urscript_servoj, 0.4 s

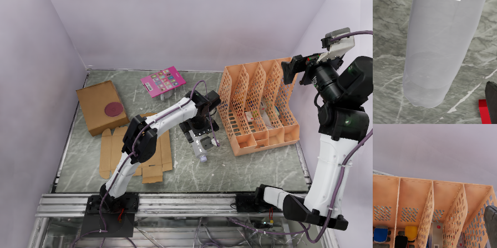R joints -11 68 105 -39 -22 -13, 318 -312 518, 98 19 -2, 19 -96 21, 91. L joints -49 128 118 -74 5 105, 318 -38 98, -2 -14 -99, -43 90 -12, 91. Camera -168 49 949, 51 -4 -86, -1 -100 4
servoj([-0.1974, 1.1927, 1.8332, -0.6728, -0.3818, -0.2199]) # right
rq_move(0) # right
servoj([-0.8588, 2.2334, 2.0533, -1.2953, 0.0946, 1.8351]) # left
rq_move(1) # left

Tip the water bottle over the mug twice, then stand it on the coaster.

servoj([-0.8985, 2.3347, 2.1466, -1.3838, 0.0123, 1.9182]) # left
